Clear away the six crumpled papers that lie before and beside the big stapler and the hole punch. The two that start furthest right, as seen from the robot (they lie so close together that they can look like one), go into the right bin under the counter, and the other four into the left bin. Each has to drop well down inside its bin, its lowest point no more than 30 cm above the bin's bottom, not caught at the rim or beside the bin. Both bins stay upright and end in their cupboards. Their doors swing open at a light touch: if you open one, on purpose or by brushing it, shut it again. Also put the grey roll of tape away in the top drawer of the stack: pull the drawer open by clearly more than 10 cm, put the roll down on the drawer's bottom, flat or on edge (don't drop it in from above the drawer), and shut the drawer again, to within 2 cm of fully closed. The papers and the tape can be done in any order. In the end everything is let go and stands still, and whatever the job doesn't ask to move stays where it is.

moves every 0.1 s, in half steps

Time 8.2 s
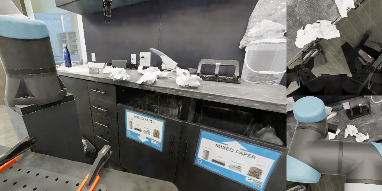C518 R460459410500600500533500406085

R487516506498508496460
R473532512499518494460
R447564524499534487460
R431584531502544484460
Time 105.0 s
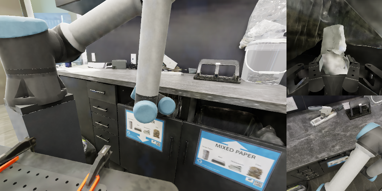C518 R519568433488526596405525482047

R496502502
R494504501
R494504501
R496502500
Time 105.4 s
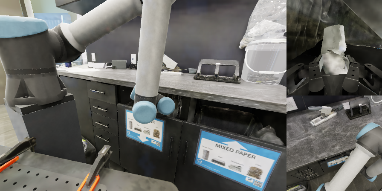C518 R518569433488526596405524482047

hold
hold
R498500501500500500538
R500500500500500500538
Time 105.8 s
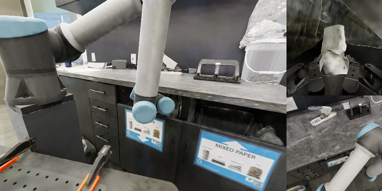C518 R518569433488526596405524482050

R500500500500500500538
R500500500500500500531
R500500500500500500519
R500500500500500500508
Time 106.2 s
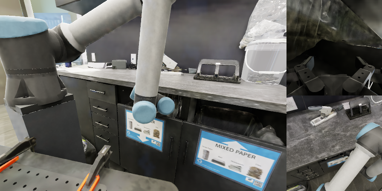C518 R518569433488526596405524482084

hold
hold
hold
hold
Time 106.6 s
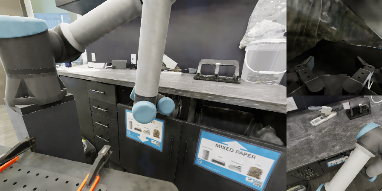C518 R518569433488526596405524482084

hold
hold
hold
hold
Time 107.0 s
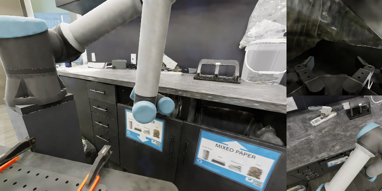C518 R518569433488526596405524482084

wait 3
R497500479499502503500
R493502459498504505500
R486498421496506511500
R482494401493506514500
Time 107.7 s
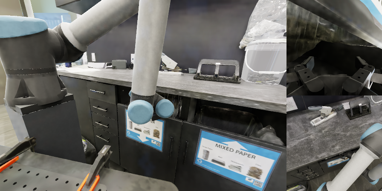C518 R516569424489527596403519484084

R478478378489502514500
R477470375483498512500
R478452374476496506500
R483444380470496502500
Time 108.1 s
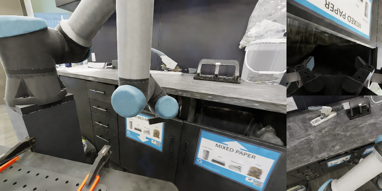C518 R511563401486537592402510481084

R490428395470494492500
R492420405471494484500
R498420426477494478500
R500428441479496479500
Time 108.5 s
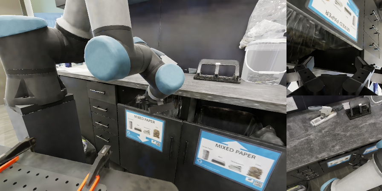C518 R510550385487553584404515476084

R502446460488496483500
R501460469491498489500
R502480484497498493500
R501490493
